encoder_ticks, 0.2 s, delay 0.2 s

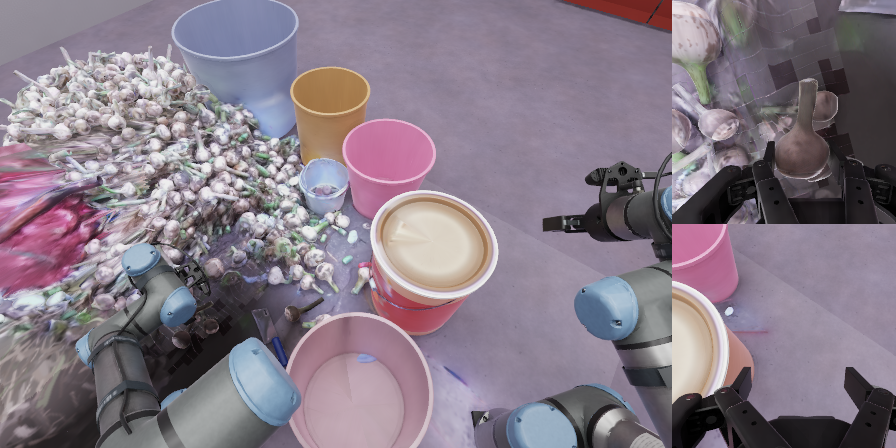R joints -72 -54 -111 -76 82 14, 375 -440 436, 50 0 -87, 2 -100 1, 87. L joints -44 -68 -144 -58 90 99, 285 485 96, 0 0 -100, -81 -59 0, 52. Camera -84 38 1083, 57 3 -82, 4 -100 -1
1225,1437,782,1179,2976,2205,87,1543,1272,413,1387,3071,3173,52

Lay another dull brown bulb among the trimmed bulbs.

1225,1437,782,1179,2976,2205,87,1456,1221,445,1407,3071,3036,12
